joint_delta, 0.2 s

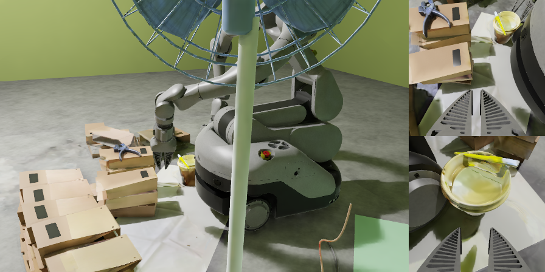R joints -23 -73 -119 -84 62 24 -10, 198 -371 84, 38 24 -89, 54 -84 0, 60. L joints -7 30 83 -68 -9 15 -58, 520 23 282, -4 -41 -91, -98 21 -5, 17. Camera 834 1425 936, -32 -88 -34, -94 34 0

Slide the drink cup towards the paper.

R503520506516510491504502 L510502504479502523514483
